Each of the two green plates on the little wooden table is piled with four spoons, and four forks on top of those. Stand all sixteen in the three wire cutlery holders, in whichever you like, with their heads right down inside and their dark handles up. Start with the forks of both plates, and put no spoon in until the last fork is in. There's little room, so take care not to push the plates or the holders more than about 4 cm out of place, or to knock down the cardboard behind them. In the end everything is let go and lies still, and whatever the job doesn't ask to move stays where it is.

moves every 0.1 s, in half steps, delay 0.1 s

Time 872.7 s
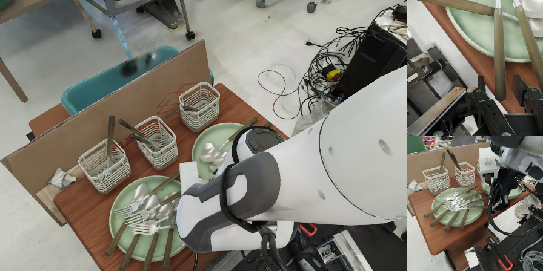C557 R501698313476597498492500600039e559543268

hold
hold
hold
hold
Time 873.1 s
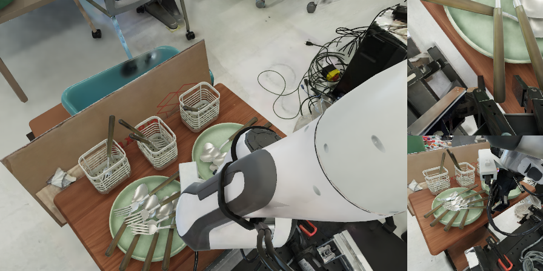C557 R501699314476597497491500600039e558544269

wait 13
R501496498500500500461
R501496498500500500461
R501496498500500498464
R501498498500500498474
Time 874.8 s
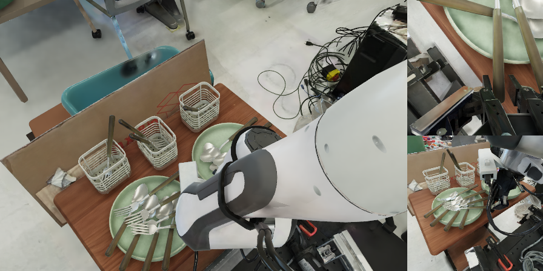C557 R501699314475597498491500600021e558544269

R503498497500500498485
R503498495500500498486
R505478497500500498486
R507456496500500498486
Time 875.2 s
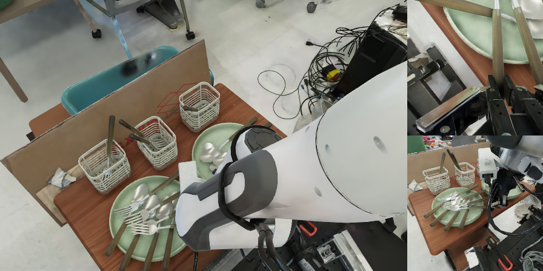C557 R501698314476597498491500600014e559543268

R509418496500494498490
R511388495499490496490
R510380498500478490490
R510384498502468483490
